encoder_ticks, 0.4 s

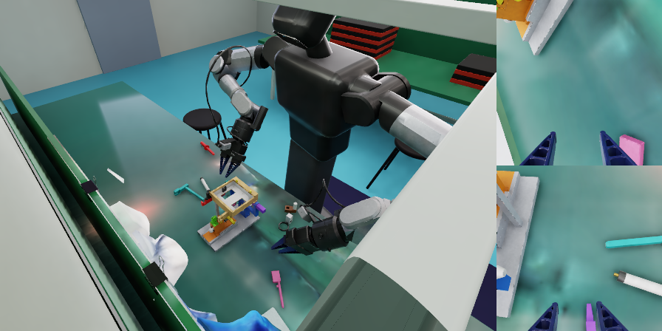R joints -46 -66 85 -140 3 68 -1, 311 -138 115, 65 24 -73, 31 -95 -3, 31. L joints 4 82 -39 -114 -34 -3 81, 316 255 94, 52 -55 -66, -63 28 -73, 36. Camera 644 618 871, -39 -65 -65, -86 51 0
1526,1294,3017,451,2087,2817,2039,31,2089,2979,1610,750,1658,2009,2974,36

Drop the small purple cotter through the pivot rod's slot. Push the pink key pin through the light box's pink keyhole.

1713,1284,3084,529,2514,2748,2171,32,1684,3081,1249,861,1611,1905,2740,36
